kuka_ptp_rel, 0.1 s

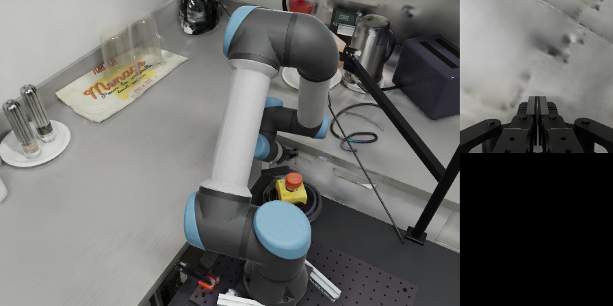R joints -256 -41 108 -19 -254 -20, 530 199 -83, 69 -12 -71, -30 85 -43, 1. Camera -472 -156 981, 61 36 -71, 51 -86 0

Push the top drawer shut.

PTP_REL {A1 -0.05, A2 0.22, A3 -0.15, A4 -0.49, A5 0.03, A6 1.44}
GRIP(0.2)
